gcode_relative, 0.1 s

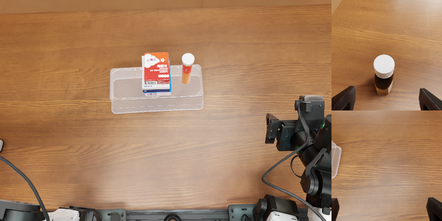R 235 -280 235, 76 0 -65, 0 -100 0, 93. L 189 558 139, 82 12 -56, 15 -99 2, 65. Camera 30 31 907, 33 -1 -94, -3 -100 0

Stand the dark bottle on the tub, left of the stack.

T1 G91 G1 X0.0 Y0.0 Z0.0 A0.0 B0.0 C0.0 S93.9
T2 G91 G1 X-1.5 Y1.1 Z-2.0 A-1.1 B0.2 C-2.5 S64.6
